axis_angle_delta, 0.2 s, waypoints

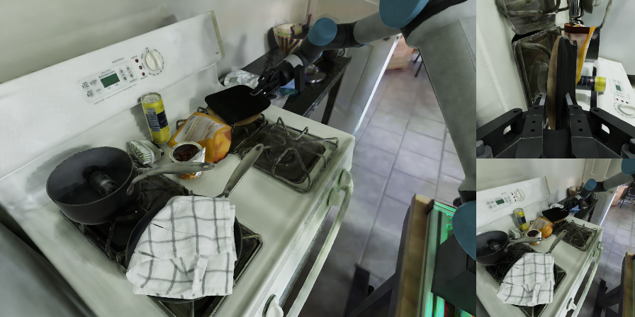R 719 -154 61, 24 92 -30, 8 29 95, 20. Camera 324 506 510, 41 -58 -70, -81 -58 1

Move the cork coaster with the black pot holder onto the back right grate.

position: 0.0 0.7 -0.1; rotation: -0.48 0.29 0.83 0.4; gripper: 0.0
